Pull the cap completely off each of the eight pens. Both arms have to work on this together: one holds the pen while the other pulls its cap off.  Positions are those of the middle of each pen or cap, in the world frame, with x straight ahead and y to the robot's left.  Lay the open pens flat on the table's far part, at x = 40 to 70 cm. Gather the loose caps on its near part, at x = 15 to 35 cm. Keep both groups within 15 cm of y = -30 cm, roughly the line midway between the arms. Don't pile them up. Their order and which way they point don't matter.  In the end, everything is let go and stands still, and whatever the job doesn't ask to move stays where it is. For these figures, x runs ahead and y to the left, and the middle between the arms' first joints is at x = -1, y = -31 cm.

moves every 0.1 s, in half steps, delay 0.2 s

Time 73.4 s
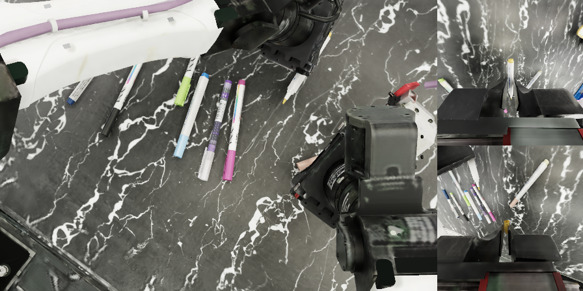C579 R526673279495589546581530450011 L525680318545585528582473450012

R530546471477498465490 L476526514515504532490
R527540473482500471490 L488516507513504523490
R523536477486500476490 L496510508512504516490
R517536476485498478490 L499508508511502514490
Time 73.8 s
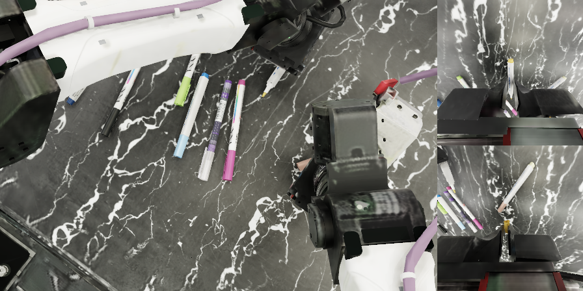C579 R529679278511592538585511448011 L520686321528590533585493448012

R514532479486498483490 L501504507509502511490
R514530479489498486490 L503504508508502507490
R512530480491498489490 L505504506507502502490
R511530481491498492490 L505506506506502501490
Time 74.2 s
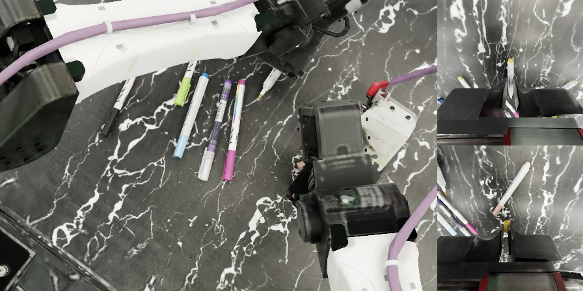C579 R530682278518592535585503448011 L519690321522591535585500447012

R510532480491498492490 L505508506
R510532477489498493490 L507506505
R509530475489498493490 L505508506
R510526474489498493490 L504506505
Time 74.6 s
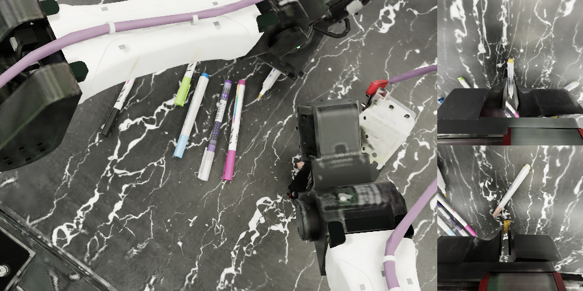C579 R530683279519591536585503448011 L519690322522591536585501447012

R509526473489498493490 L504506505
R509526473489498493490 L504504505
R509526473489498493490 L504504505
R507518479491498495490 L502504503
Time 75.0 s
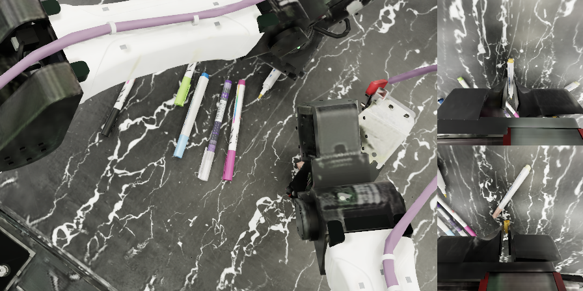C579 R530684278519591536585502448011 L519690322522591536585501447011

R504508489495498497490 L501504502
R501500494
R499498496
R499498496
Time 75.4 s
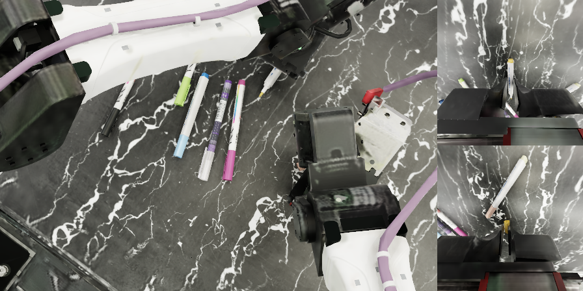C579 R531687276521592532586498448011 L520690322522590537584502446011

R499498496
R500498497
hold
hold
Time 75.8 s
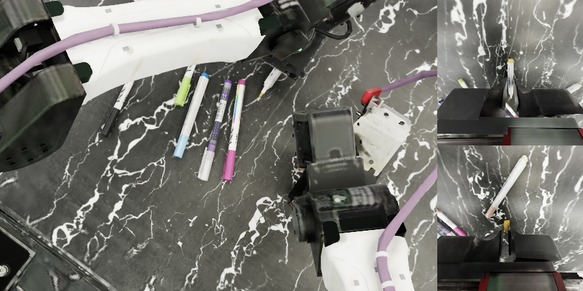C579 R531687276521592532586498449011 L520691322522590538584502446011

hold
hold
hold
R500498503501500502514 L500500500500500500514
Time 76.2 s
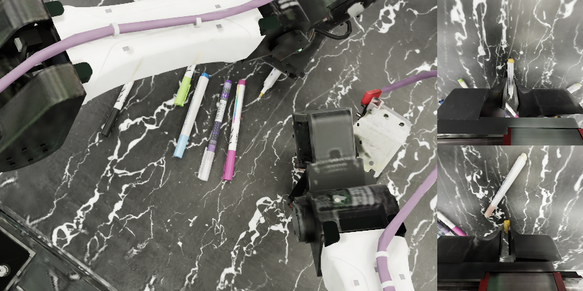C579 R531687275522592531586497449011 L520691322522590538584502446011

R500498503501500502511 L500500500500500500511
R500498503501500502510 L500500500500500500510
hold
hold
hold
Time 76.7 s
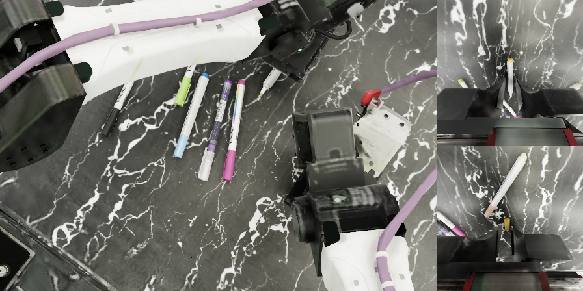C579 R531687275522592531586497449022 L520691322522590538584502446022

R500466503 L499464498
R500436503 L499426498
R503414508501510502500 L496394488498500497500
R505396516506520501500 L498364484494502489500
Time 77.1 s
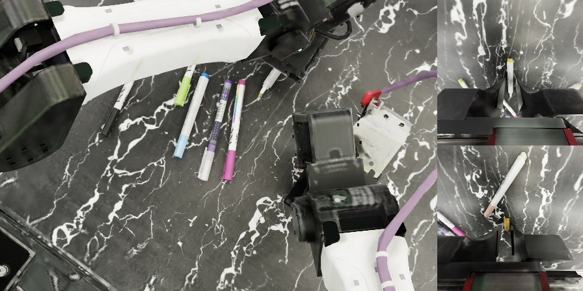C579 R531687275522593531586497449022 L520691322522590538584502446022

R515414526506534501500 L493372465487506477500
R525440529504544499500 L489380445478510466500
R535470531502552499511 L491400431472510455500
R542500533498556497511 L495426423468512454500
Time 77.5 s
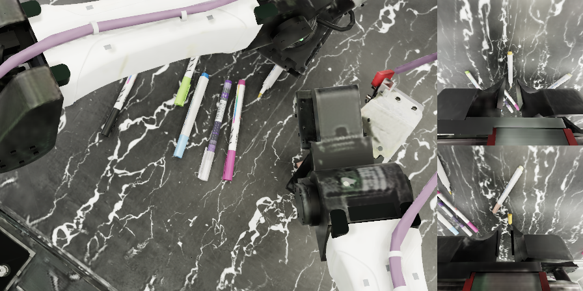C579 R531677278522593530584498446022 L519683321521591535584502446022

R545522531493558498508 L505448425466512450516
R545526531493558498500 L513456429465510449516
R540520532496558498500 L517454431465510446512
R539516530499554496500 L522446434467510445500
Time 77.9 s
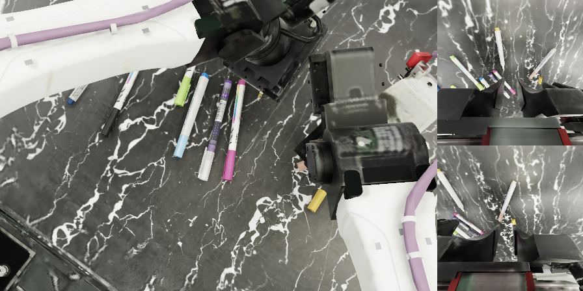C579 R535674285529592525568499427032 L513676307537591519579480442032

R532514521499544496500 L527440451474508451500
R526518510499538496500 L529438459477506455500
R522520505498532497500 L528442468481504459500
R521520507499528496500 L520448467482504464500
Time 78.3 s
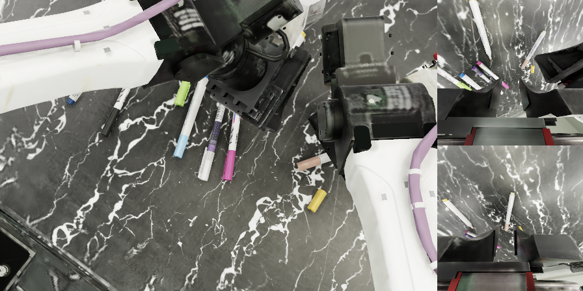C579 R538676291533592519552499414032 L512676298550586504572460443038

R522518508499524496500 L516448472482504468500
R521516507499520496500 L518446481486502470500
R518514504499514496500 L518446484488502471500
R515516503499512496500 L515448483489502473500
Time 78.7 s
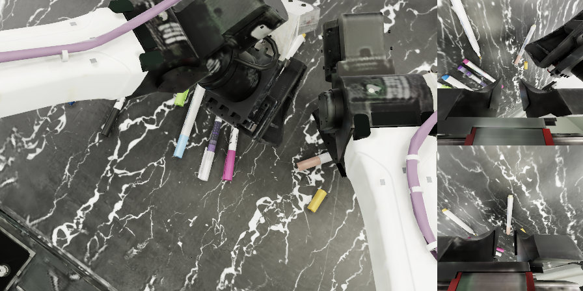C579 R539679292535593515543499410032 L512676293558581496567450445038

R514518502499510496500 L514450482487502474500
R514522502499508496500 L512450483487502474500
R514520502499508496500 L513450487490502477500
R514516499499508496500 L513450494494502479500
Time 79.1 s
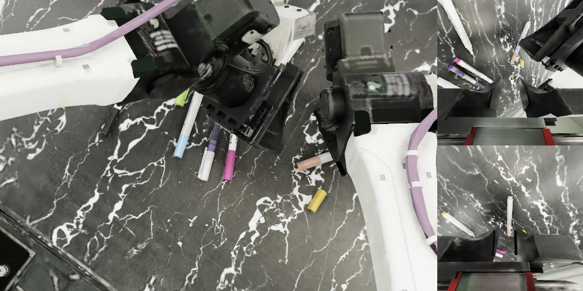C579 R539680292535593514541498409032 L513676290562578492564444447038

R514516499499508496500 L514448499495502481500
R514516499499508496500 L513450500496500482500
R514516499499508496500 L510452500496500485500
R514516499498508494500 L510452500496500485500
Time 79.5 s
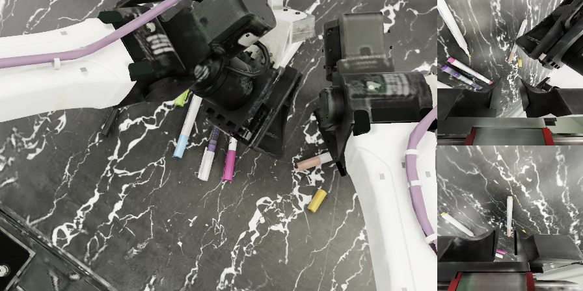C579 R539681292535593514541498409032 L513676289564576490562441448038

R513516497498506497500 L508458501497500487500
R509512495 L507470499498500491500
R505504496 L506488501
R502498499
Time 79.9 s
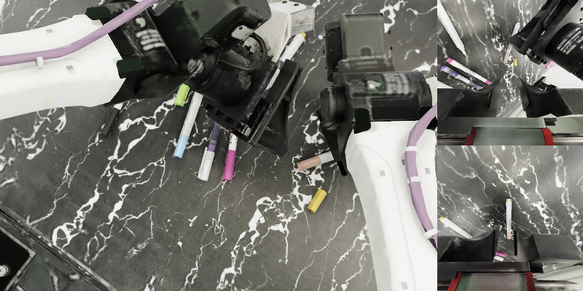C579 R541682292536592513539497408032 L514671289568573490559438449038

hold
R498496501
hold
hold
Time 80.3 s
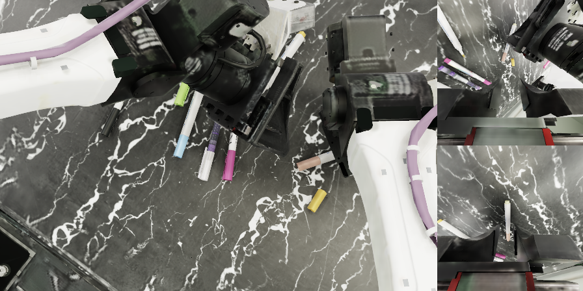C579 R542683292537592512537497407032 L514669289569571489558436449038

hold
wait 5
L498506501
L497506500
L497506500
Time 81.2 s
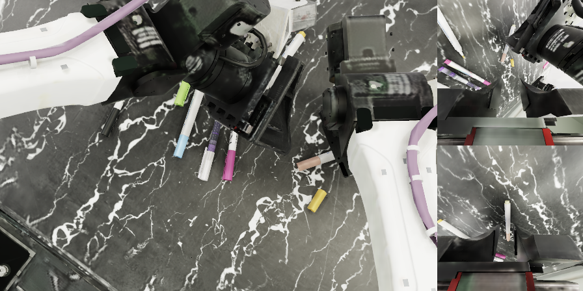C579 R542683292537592512537497407032 L514669289570571489557436449038

L497504500
hold
R496508498
R492520496
R493528495
R496530495
R498526501
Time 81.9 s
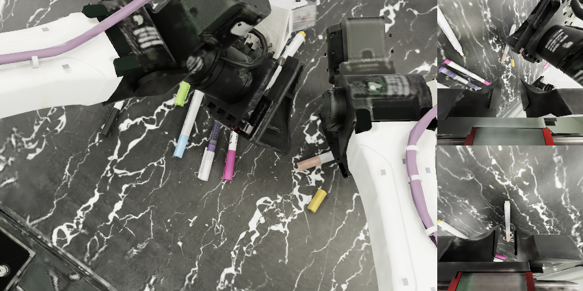C579 R542684291537592511537496407032 L514669289569571489558436449038

R498526504
R498530504
R498534501
R497530500
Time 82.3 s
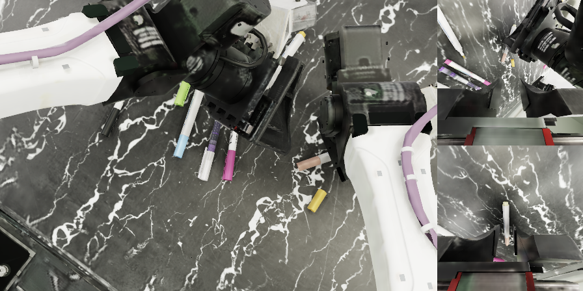C579 R542687291537592512537497407032 L514669289569571489558436449038

R497530500
R497530500500500500468
R497530500499500498468
R499530496497500500480
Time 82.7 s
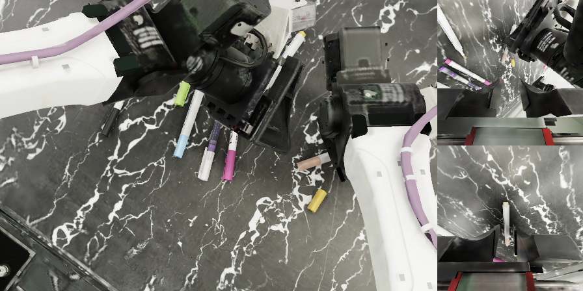C579 R541688291537592513537498407027 L514669289569571489558436449038

R498528494497500500490
R498528494497500500490
R498528494497500500490
R498498494
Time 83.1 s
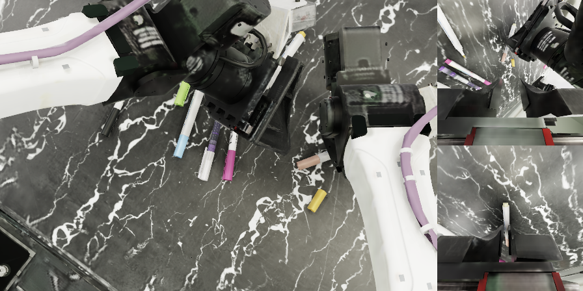C579 R541688292537592513538498407012 L514669289569571489558436449038

R498468494
R498458494
R499428498500498500490
R498406501507496502490
R499410498507496502490
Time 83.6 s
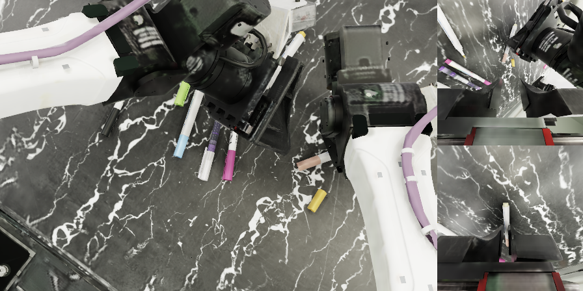C579 R542686291537592513538498407012 L514669289569571489558436449038

R496412498519488508490
R495412504530480512490
R486420508540472519490
R480426520547468521490
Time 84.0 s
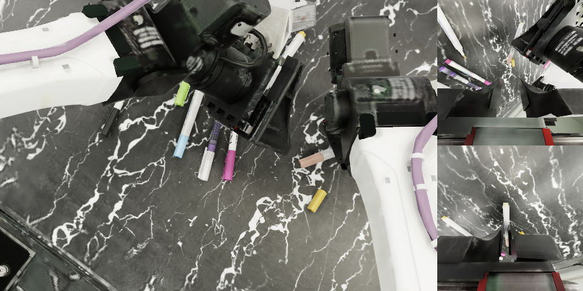C579 R541681291537592514538498408012 L514669289569571489558436449038

R472442535553468525490
R461454544553466525490
R454464549552464528490
R452466553554464529490
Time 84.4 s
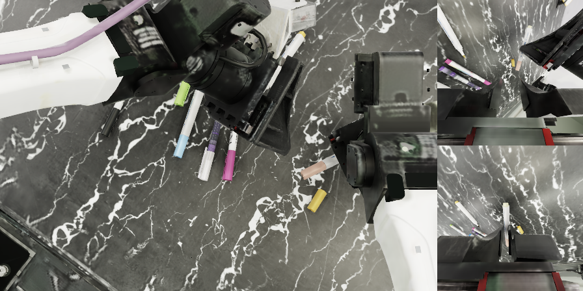C579 R540674288525591533548517414012 L514669289569571489558436449038

R452464553556464532490
R452460553556464532490
R454452552555466531490 L506510495
R457446552549468527490 L513518490
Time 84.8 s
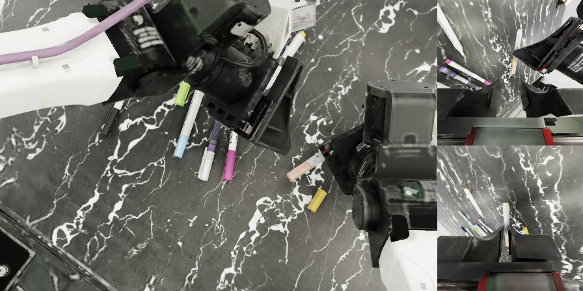C579 R536677289508587549555537425012 L514669289569571489558436449038

R463444547546472522490 L516524488
R469444542540476519490 L517524489
R476448531533482512490 L517514492
R483448526526486507490 L518508494502500493500
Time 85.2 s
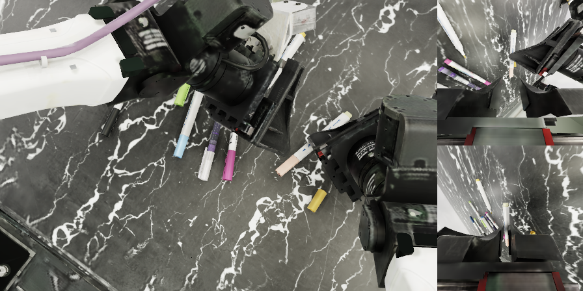C579 R532678292492579561556554437012 L514672289568573489560437450038

R487450523521488504490 L519506495502500493500
R489454519518490504490 L521510494502500493500
R491456517517492502490 L521512491
R492456516517492502490 L519510492
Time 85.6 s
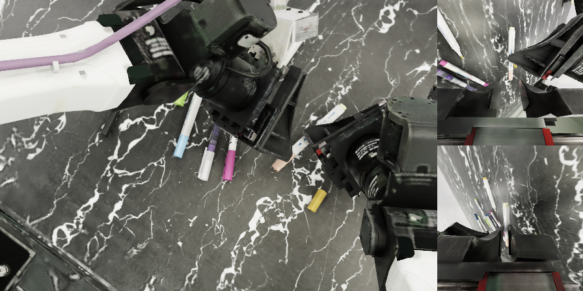C579 R531677294488575565556559442012 L515674288568573489559437450038

R494458515516494500490 L516504495
R497466512511496501490 L513500497
R499482508506498501490 L512498499
R501498504 L509498498
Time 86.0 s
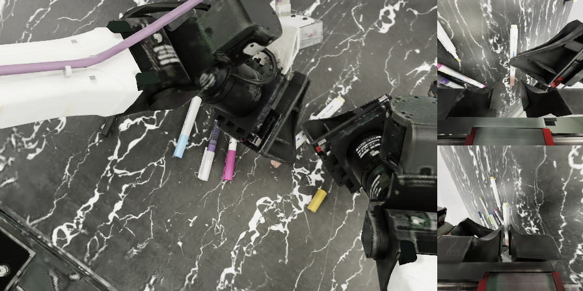C579 R530674295486572568557562446012 L517676287568573489559437450038

L509500498
L506500498
hold
hold
